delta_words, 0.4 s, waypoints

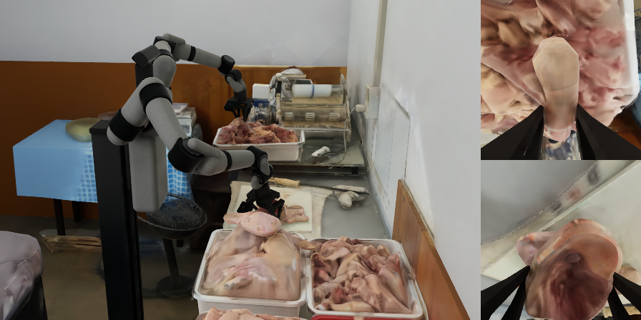R 97 820 1704, 24 94 24, -69 -1 72, 80. L 7 650 2296, 6 99 9, -87 1 48, 33. Camera 861, 0 34 94, 100 0 0

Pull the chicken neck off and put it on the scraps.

R right 0 close 41 L left 6 down 19 away 6 tipleft 1 close 33
